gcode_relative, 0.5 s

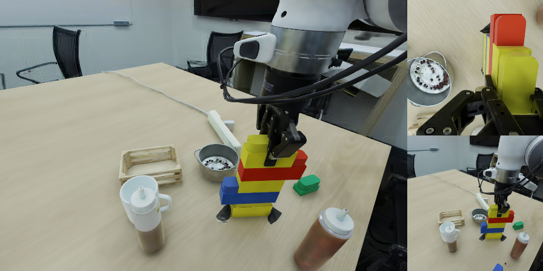R 479 227 186, 0 -2 -100, -68 73 -2, 31. Camera 411 531 420, 49 -66 -57, -79 -62 4

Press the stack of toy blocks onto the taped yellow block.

G91 G1 X0.0 Y-0.3 Z-10.0 A0.0 B0.0 C0.0 S0.0
